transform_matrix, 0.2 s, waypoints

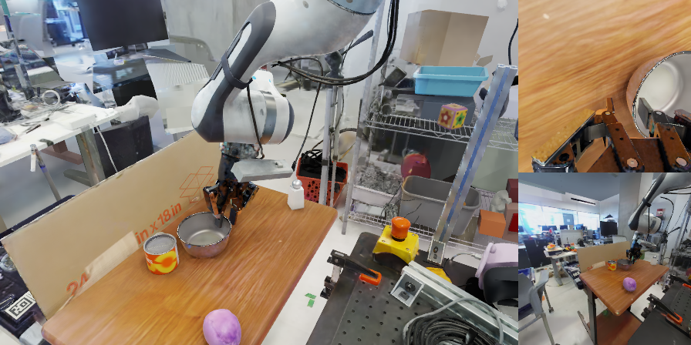R 616 -77 36, 8 24 -97, 33 91 25, 36. Camera 210 416 529, 47 -73 -50, -84 -54 0
matrix: -0.940 0.331 0.080 0.616 0.341 0.909 0.239 -0.077 0.006 0.252 -0.968 0.036; gripper: 0.036

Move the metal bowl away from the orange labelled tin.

matrix: -0.943 0.324 0.081 0.616 0.334 0.912 0.238 -0.077 0.004 0.252 -0.968 0.036; gripper: 0.000
